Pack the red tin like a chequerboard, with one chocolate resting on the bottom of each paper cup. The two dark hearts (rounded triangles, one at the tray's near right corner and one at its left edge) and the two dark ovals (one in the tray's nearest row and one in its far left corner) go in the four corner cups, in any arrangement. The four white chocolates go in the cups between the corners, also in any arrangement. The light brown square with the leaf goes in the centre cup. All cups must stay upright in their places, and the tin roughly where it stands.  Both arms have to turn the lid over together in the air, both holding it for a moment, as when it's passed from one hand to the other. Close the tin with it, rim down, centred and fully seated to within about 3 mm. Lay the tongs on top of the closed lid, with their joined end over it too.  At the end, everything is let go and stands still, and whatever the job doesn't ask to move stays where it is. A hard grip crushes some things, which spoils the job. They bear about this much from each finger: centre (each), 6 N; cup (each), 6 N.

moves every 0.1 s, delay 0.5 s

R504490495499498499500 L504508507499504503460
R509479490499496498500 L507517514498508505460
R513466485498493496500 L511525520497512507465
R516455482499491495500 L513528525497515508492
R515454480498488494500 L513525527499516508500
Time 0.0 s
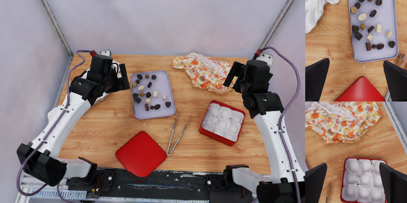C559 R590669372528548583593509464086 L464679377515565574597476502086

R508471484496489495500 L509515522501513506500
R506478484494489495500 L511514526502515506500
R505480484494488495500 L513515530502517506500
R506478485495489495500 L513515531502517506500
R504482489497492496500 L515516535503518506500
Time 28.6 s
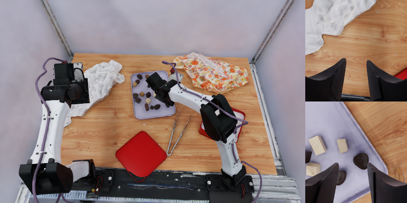C559 R520730391524577560588509454047 L427689366496578562600500507032

hold
R500508500499500499500
R500513499498500498500
R500515499498500498500
R500514499498500498500
R500510499
R499508499499499499500
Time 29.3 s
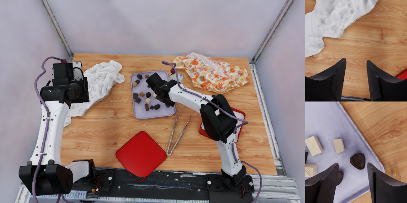C559 R521731390525577559588507454047 L427688367496577564600500507032

R499507499
R500509499499499499500
R500510499499500499500
R500508499
R499507499499499499500
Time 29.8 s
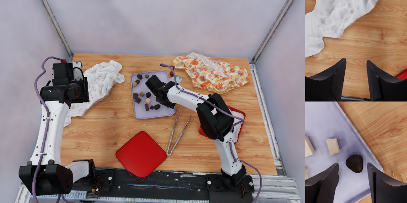C559 R522736389527578556588502453047 L427688367496577564600500507032

R499506500
R499504500
R499502500
hold
hold
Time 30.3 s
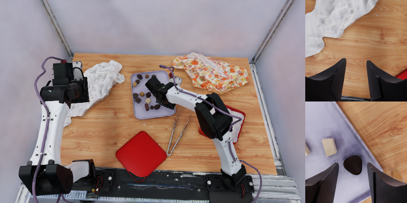C559 R522739389529579554588500453047 L427688367496577564600500507032

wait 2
R499501500500500500474
R499501500500500500474
R500501499500500500481
R500501499500500500491
R500501499500500500491
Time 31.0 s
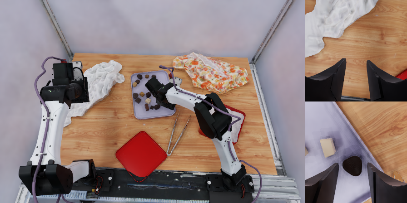C559 R522740389529579554588500453047 L427688367496577564600500507032

R500501499500500500491
R499488500502500502490
R498476502504500504490
R496458504507500507490
R495441505510500510490
R505430504512503511490
R517427501513506511490
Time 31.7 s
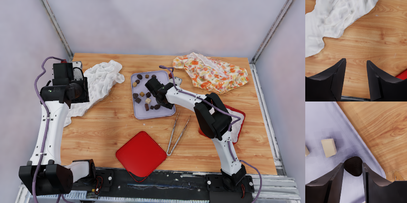C559 R522740389529579555588500453030 L427688367496577564600500507032

R532445496510510508490
R544464494506514504490
R551478493504517502490
R544485496502515501490
R545486492502515500490
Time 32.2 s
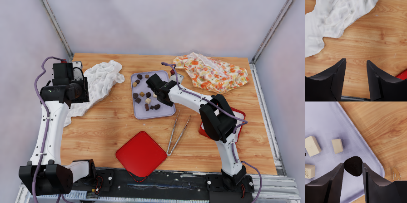C559 R522727389524576561588510454030 L427688367496577564600500507032

R545483491503515501490
R552483488503516501490
R545482491503514501490
R545483492503514501490
R545486490503514500490
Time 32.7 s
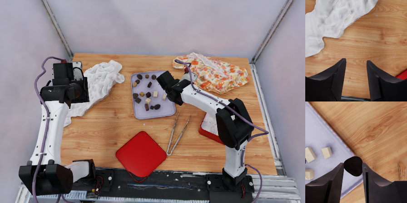C559 R535721387531574560581513442030 L427688367496577564600500507032

R551490487502516500490
R544489489502514500490
R545487490502514500490
R545488488502514499490
R551491485502516499490
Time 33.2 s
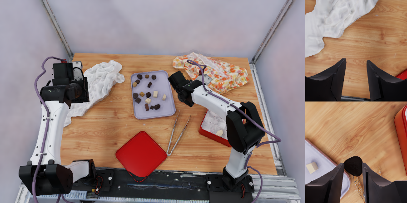C559 R549719383540573556571514431030 L427688367496577563600500507032

R544490487502514499490
R544490488502514499490
R544490487502514499490
R550491485502515499490
R543491486502513499490
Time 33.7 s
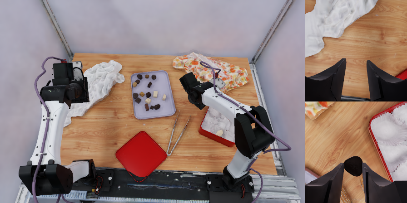C559 R565720378549572549560513421030 L427688367496577563600500507032

R542490487502513499490
R542490487502513499490
R548492485502515499490
R542492487502513499490
R541493488502513498490
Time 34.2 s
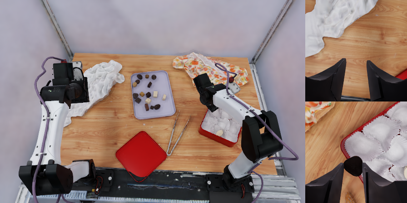C559 R581720374557572540546512412030 L427688367496577563600500507032

R538495489502512498490
R539497489502512498490
R538496490503512498490
R527493494503509498490
R519496498504505498490
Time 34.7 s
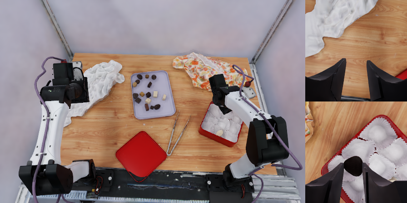C559 R596720370564571530532512406030 L427688367496577563600500507032

R514500500503502499490
R513503500503502499490
R513502500
R510502501
R509503501
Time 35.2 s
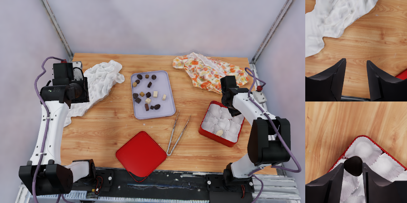C559 R606722366568570522520511403030 L427688367496577563600500507032

R510503501
R510504501
R509503500
R506502500
R505500500
